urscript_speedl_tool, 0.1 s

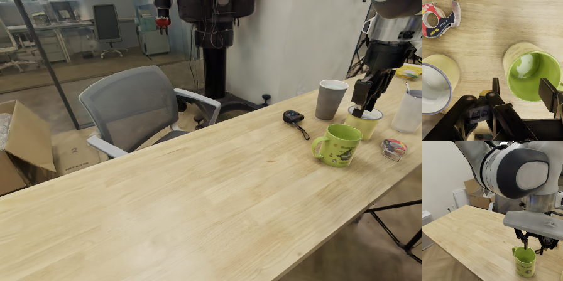R 382 261 483, 1 100 -1, -82 1 -57, 47. Camera 415, -2 58 82, 100 4 0

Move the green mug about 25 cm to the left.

speedl(in_tool([-0.005, -0.001, 0.033, 0.00, 0.00, 0.00]), a=5)
rq_move(112)
